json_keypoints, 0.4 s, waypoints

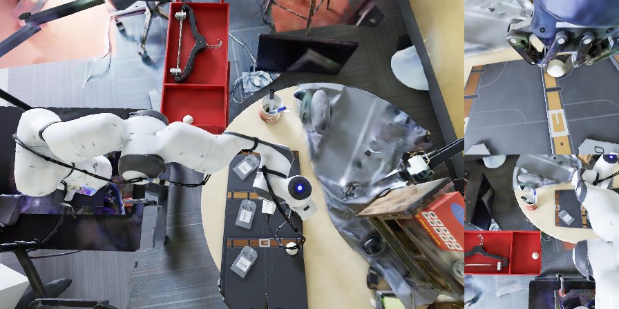R 788 -106 30, 10 -1 -99, -16 -99 0, 43. Camera 559 -212 1197, 0 24 -97, 100 0 0
{"arm": {"points": [775.8, -104.4, 149.2, 793.3, -74.6, 30.0, 783.2, -137.1, 29.7]}}

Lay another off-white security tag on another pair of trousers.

{"arm": {"points": [775.5, -103.6, 151.0, 791.6, -84.3, 31.7, 784.5, -127.5, 31.7]}}
